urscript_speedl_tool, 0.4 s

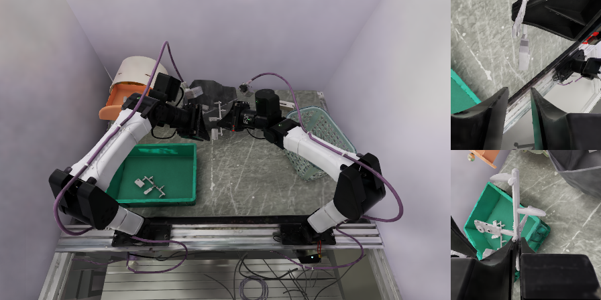R 8 606 475, -81 34 47, 57 61 55, 6. L -49 591 402, 68 69 25, 73 -59 -34, 30. Camera 852, 3 86 51, 100 -4 0

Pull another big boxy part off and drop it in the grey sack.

speedl(in_tool([-0.003, -0.004, 0.001, 0.00, -0.01, 0.00]), a=5) # right
rq_move(255) # right
speedl(in_tool([0.003, 0.001, -0.001, -0.01, 0.01, 0.01]), a=5) # left
rq_move(172) # left
